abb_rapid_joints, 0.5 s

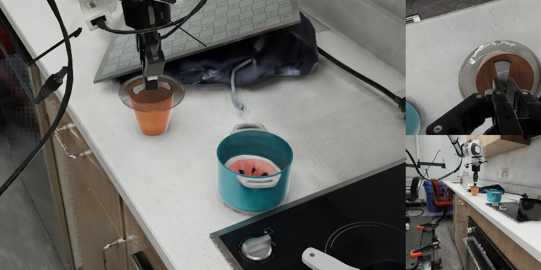R joints 23 27 11 -94 -5 121 49, 573 364 103, 0 2 -100, 24 97 2, 12. Camera 217 -478 683, 38 70 -61, 88 -48 0
MoveAbsJ [22.5,26.6,11.2,-94.3,-4.8,121.4,49.0], vmax, fine, tool0;
g_MoveTo 11.6;

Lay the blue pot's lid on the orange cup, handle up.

MoveAbsJ [23.2,26.1,10.5,-95.5,-4.8,122.6,49.2], vmax, fine, tool0;
g_MoveTo 0.1;
